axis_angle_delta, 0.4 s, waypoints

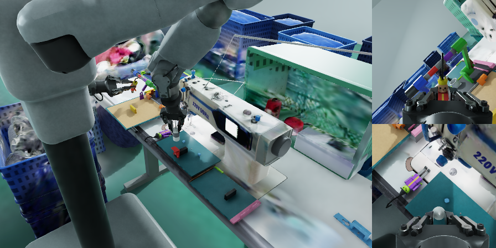R 351 -78 92, 21 19 -96, 69 -72 1, 22. L 365 267 140, 98 -14 -16, -22 -71 -68, 21. Camera -124 -763 711, 50 65 -58, 80 -61 0

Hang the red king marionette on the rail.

right position: 0.0 1.2 -0.5; rotation: 0.42 0.53 0.73 0.6; gripper: 1.4
left position: 0.1 -0.5 -0.4; rotation: -0.91 -0.26 0.31 17.7; gripper: 1.4
